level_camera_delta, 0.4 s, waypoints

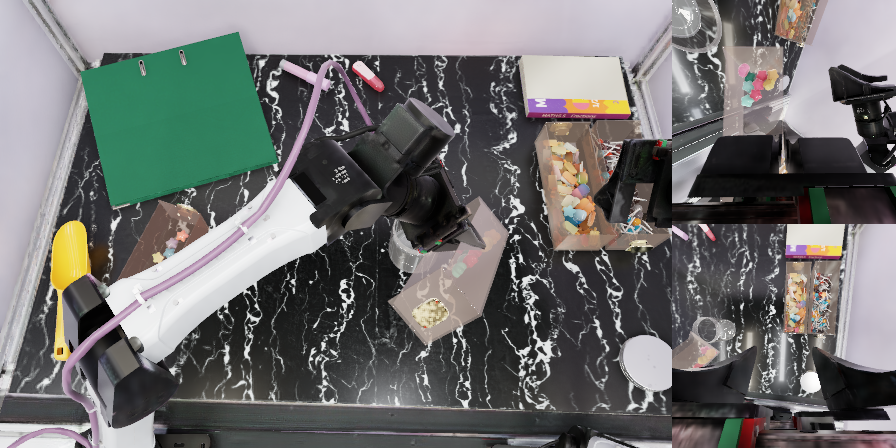R 377 605 315, -7 70 71, 100 7 3, 87. L 157 592 251, 69 71 14, 67 -70 24, 2. Camera 850, -2 91 42, 100 2 0

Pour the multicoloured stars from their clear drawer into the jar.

R500501500500500500500 L494503502478508490498
